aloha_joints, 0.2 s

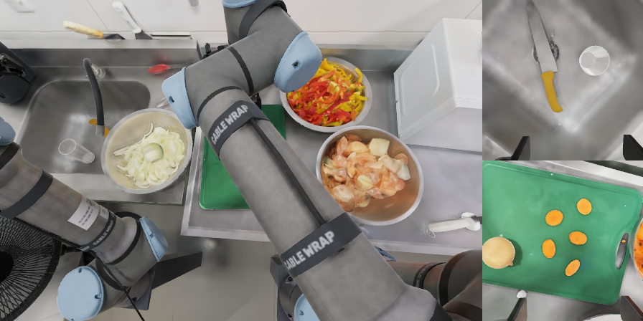R joints -55 -95 -94 -82 90 -70, 503 -87 482, 0 0 -100, 97 26 0, 87. L joints -42 -121 -69 -80 90 -175, 573 712 408, 0 0 -100, -67 74 0, 88. Camera 152 -118 1020, 32 7 -94, 8 -100 -5
[-0.739, -2.113, -1.210, -1.388, 1.568, -3.046, 1.00, -0.954, -1.651, -1.640, -1.425, 1.568, -1.222, 0.99]

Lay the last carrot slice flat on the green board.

done
